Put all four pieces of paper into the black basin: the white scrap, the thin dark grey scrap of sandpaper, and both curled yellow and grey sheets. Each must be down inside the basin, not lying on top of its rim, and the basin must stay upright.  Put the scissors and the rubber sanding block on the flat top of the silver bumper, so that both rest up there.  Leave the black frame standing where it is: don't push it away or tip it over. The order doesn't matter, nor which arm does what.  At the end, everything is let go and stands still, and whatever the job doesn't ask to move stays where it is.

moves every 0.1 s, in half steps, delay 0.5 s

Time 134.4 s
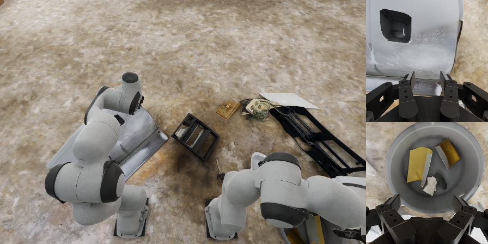C558 R686747263500598518400500500085e577650287 L434735417486597518559494581042e432648289

L688578467494524495500e556524571
L756610411491534492500e587536577
L683582434494522495500e569530555
L731610378491532495500e596542556
L753630326488538496500e616556550
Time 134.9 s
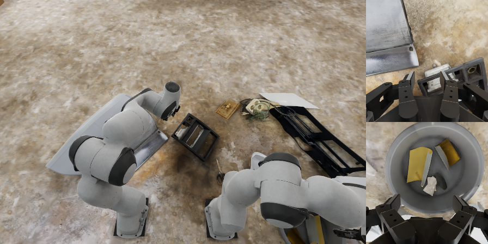C558 R686747263500598518400500500085e577650287 L488753416492599515580498559042e441650308

L698604362491528495500e594546539
L696614329488528496500e606554531
L669608328488526496500e602556520
L645600335488522496500e592554513
L609578370491514495500e573546508
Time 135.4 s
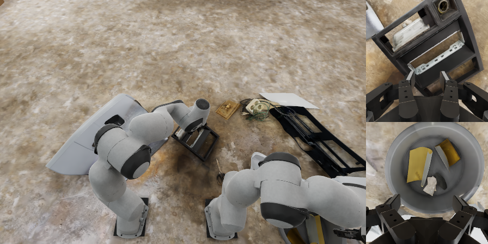C558 R686747263500598518400500500085e577650287 L529770397497599509592499539042e453655318

L569550430494506495500e547532509
L537524483
L518508512499494494500
L512504517501494496500
L511504512501494496500
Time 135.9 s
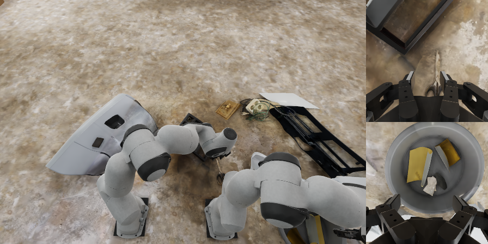C558 R686747263500598518400500500085e577650287 L561789361498600502599502517042e470662320

L509506505
L507508501
L505506497
L503504497
hold
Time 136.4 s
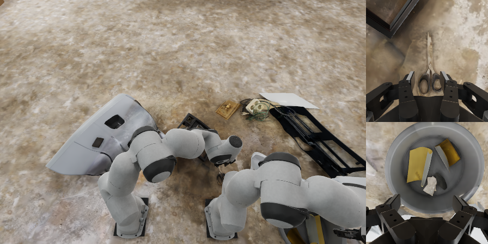C558 R686747263500598518400500500085e577650287 L567793355499600500599501515042e475665320

hold
hold
hold
hold
hold
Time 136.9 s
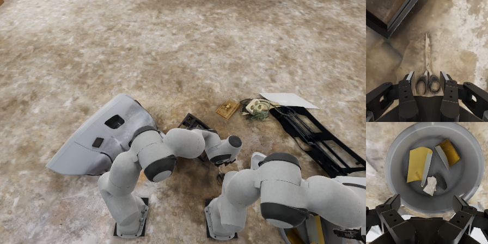C558 R686747263500598518400500500085e577650287 L568794355500600500599500517042e476666321

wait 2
L500522500
L501548498500500500500
L503570497
L504584495499496502500
L503588497
L504584501
L506564505
L508548506
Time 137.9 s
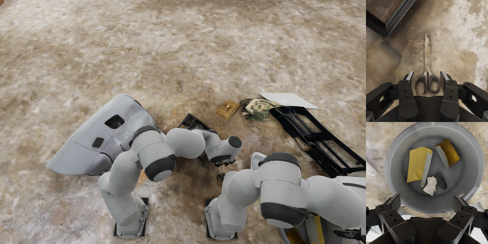C558 R686747263500598518400500500085e577650287 L568795355500600500599500517042e476667322

L509530508504500501495
L508518506506500499495
L508510506506500499492
L505506507504500501495
L503504505
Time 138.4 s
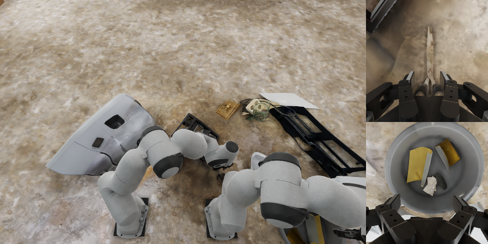C558 R686747263500598518400500500085e577650287 L568810354500600498598501518042e482673326

L502504507
L502504507
L502504504
L502504501
hold
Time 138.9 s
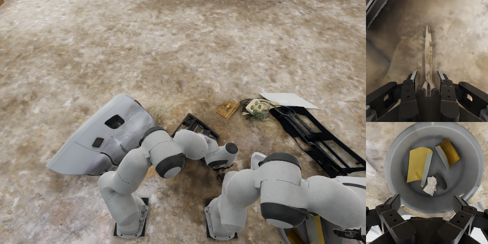C558 R686747263500598518400500500085e577650287 L568813354500600499598500518032e484675327

hold
hold
L500502500498500499468
L500502500498500499468
L498502499500500500472
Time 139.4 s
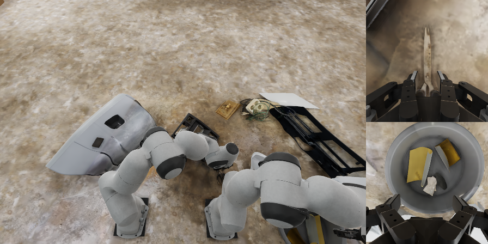C558 R686747263500598518400500500085e577650287 L569813355500600500598500518032e484676326

L496504499499500502482
L494504498499500502488
L494504498499500502488
L494504498499500502488
L494504498
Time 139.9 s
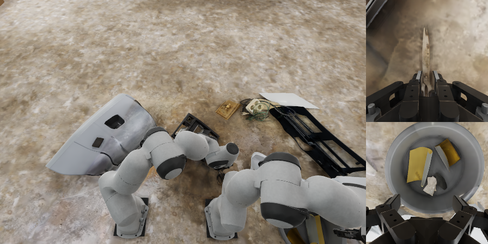C558 R686747263500598518400500500085e577650287 L569813355500600500598500518015e484676326

L494504498
L494504498
L494504498
L494478498
L494450498
L482410513499494502490
L473368530498488499490
L461340556501478496490
L465364544501482496490
L450368550501478496490
L442374551501474496490
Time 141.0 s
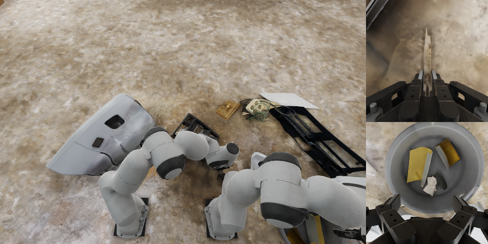C558 R686747263500598518400500500085e577650287 L568813355499600500598501518012e484675326

L433368561501468496490
L427358572501464496490
L424350575502462494490
L426348574502462494490
L428350570504462495490
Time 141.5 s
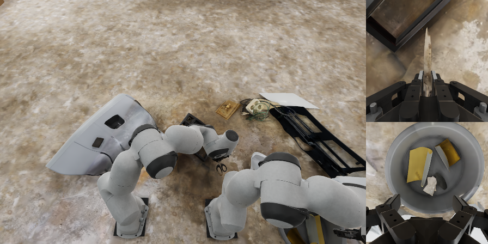C558 R686747263500598518400500500085e577650287 L563794365498600500595502530012e474667324

L432352569501462496490
L439352569501462496490
L442354572502462494490
L444354576502462494490
L465390546501474493490
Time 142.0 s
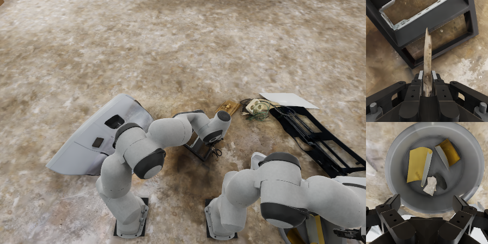C558 R686747263500598518400500500085e577650287 L549774382497600501586502551012e463659320

L487424520501486493490
L504456498499494494490
L514472486499496494490
L514474486499498494490
L516474487499498494490
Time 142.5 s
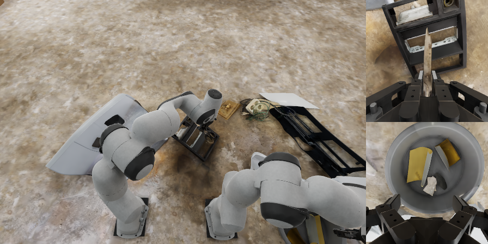C558 R686747263500598518400500500085e577650287 L536752398496600502572502569012e455655317

L512474489
L506478492
L501484496
L497492497
hold
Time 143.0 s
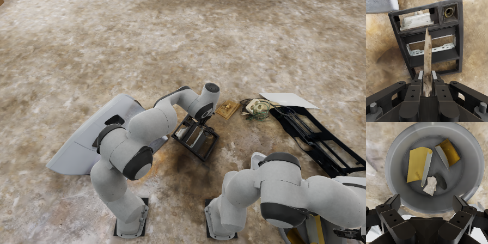C558 R686747263500598518400500500085e577650287 L534747400497600501569501573012e454654317

L497504500
L497506500
L497506500
L497506500
L497506500
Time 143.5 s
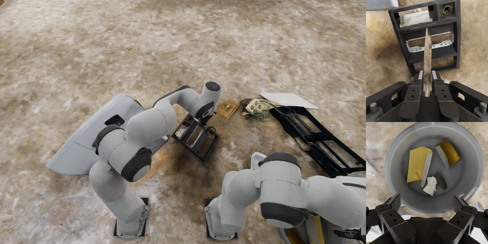C558 R686747263500598518400500500085e577650287 L535744399499600501568500573012e453654316

L499506502
L499504502
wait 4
L490502512501498498490e496500502
L457504537500488497490e491498505
L403510576500474497490e477498510
L340514613499458494490e463496514
L273518639499442494490e448492514
L320512599501456496490e457492506
L282512592502448494490e449490500
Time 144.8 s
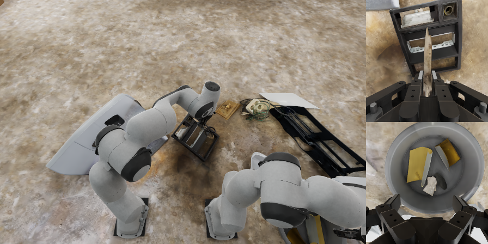C558 R686747263500598518400500500085e577650287 L534744399498600501568501574012e452654316

L243514578502438491490e441488491
L301508550502452494490e453490485
L240512543502440494490e444488481
L198514522503428493490e439488474
L270510508503444493490e454490474
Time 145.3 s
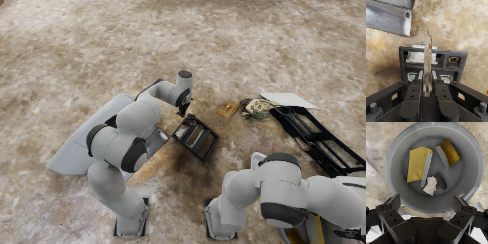C558 R686747263500598518400500500085e577650287 L505748419499600499547501588012e447654320

L225514482503434493490e449488467
L204516450506426492490e449488459
L284510453505444494490e463490463
L258512421505438494490e464490456
L258512396507434495490e466490450
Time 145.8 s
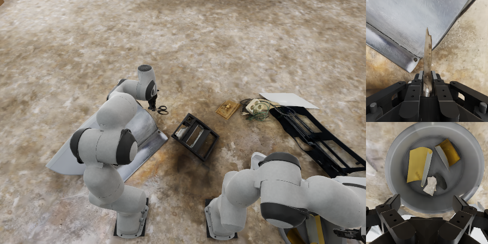C558 R686747263500598518400500500085e577650287 L452752433503600499505500600012e436652320

L245514367508426493490e467490445
L321508395507446495490e478492454
L346508389508450496490e484492453
L381506399507456498490e491492457
L397506405507460498490e494494462
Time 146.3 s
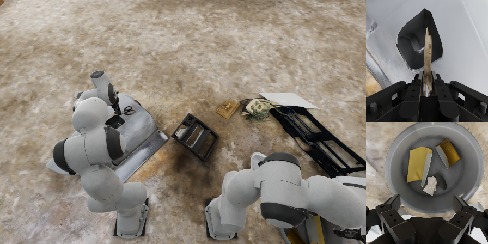C558 R686747263500598518400500500085e577650287 L404755427506600502466500594012e427651317

L425502424506468499490e498494468
L461496456506482499490e503496477
L494492485504492501490
L510492503
L514492508
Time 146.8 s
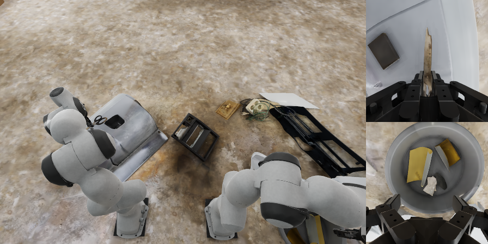C558 R686747263500598518400500500085e577650287 L360759403508599507430500572012e421650310

L511494506
L506494502
L503494500
L501494498
L501496498
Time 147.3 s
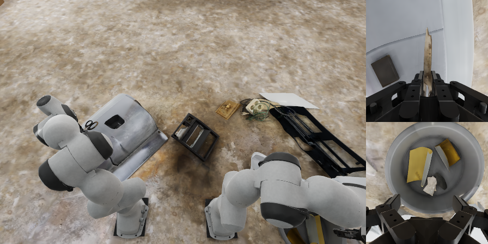C558 R686747263500598518400500500085e577650287 L352760395508599509423500564012e420650307

hold
hold
hold
hold
hold
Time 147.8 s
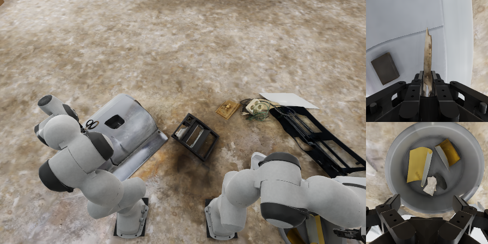C558 R686747263500598518400500500085e577650287 L353759396507599510423499564012e420650307

L499532502
L499562502
L499578502
L497576503
L496564505
L492540507
L492522507500506500490
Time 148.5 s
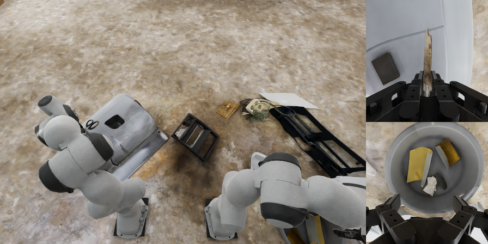C558 R686747263500598518400500500085e577650287 L353760395507599511423498563012e421650306

L492510507500506500519
L493506505500506500519
L495506506500506500518
L495506506500506500509
L495506506
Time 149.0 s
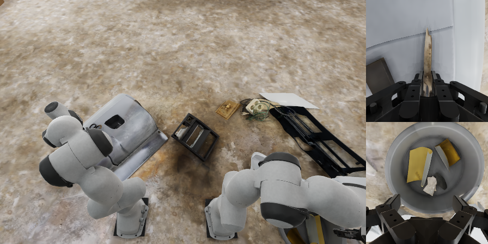C558 R686747263500598518400500500085e577650287 L354771395507599511421499561012e419651311

L493506505
L493504505
L493502505
L495500503
L496500502
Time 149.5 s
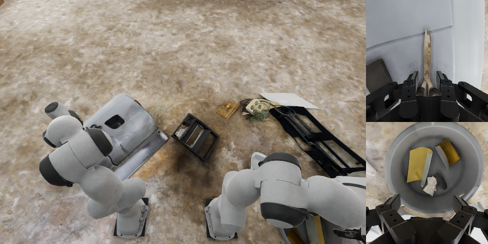C558 R686747263500598518400500500085e577650287 L354771395507599511422498562031e418651311

hold
L501468498
L501438498
L504396498498500499528
L506362492498500499528
